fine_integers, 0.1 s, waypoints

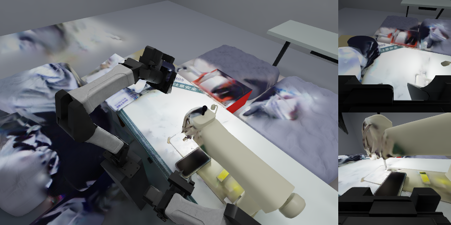R 126 76 207, 98 9 -16, 7 -99 -8, 37. L 338 366 417, 75 0 -66, 0 -100 -1, 74. Camera -118 -3 922, 53 38 -76, 60 -80 1
12642,7649,20670,-23160,-99,-19617,3712,33775,36565,41689,-28560,130,-12920,7400

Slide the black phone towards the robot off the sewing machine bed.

10655,8729,21195,-24064,-371,-17825,7354,33762,36562,41642,-28573,126,-12896,7400
